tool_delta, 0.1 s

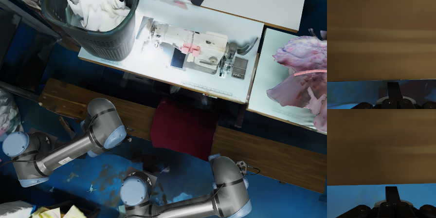R 471 1742 -53, 14 96 23, 95 -7 -30, 0. L -250 1745 164, 19 96 19, 95 -14 -27, 0. Camera 2155, 0 98 20, 100 0 0

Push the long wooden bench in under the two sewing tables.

R505499501500500500499 L505502500500500500500
